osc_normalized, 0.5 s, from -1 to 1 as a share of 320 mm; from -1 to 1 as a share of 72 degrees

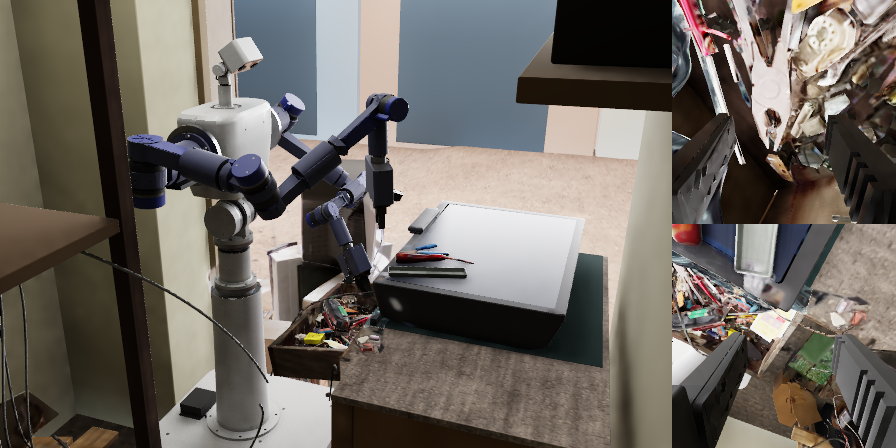R 537 -225 271, 5 2 -100, 43 -90 0, 36. L 415 79 -86, 51 -25 -82, -53 66 -53, 38. Camera 953 -1676 813, -32 88 -34, 94 34 0

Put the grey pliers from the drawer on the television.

[0.000, 0.000, 0.000, 0.000, 0.000, 0.000, 0.14, 0.072, -0.005, -0.077, 0.022, -0.031, 0.008, 0.07]
